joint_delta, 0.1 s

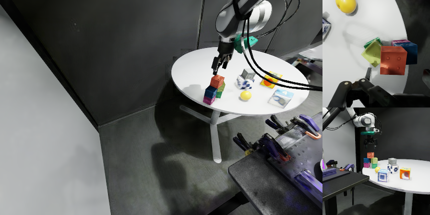R joints 23 25 -24 -119 15 141 -25, 588 -7 199, 0 -1 -100, -26 97 -1, 88. Camera 132 545 598, 65 -26 -71, -43 -90 -7

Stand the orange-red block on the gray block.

R486537515509527530484500
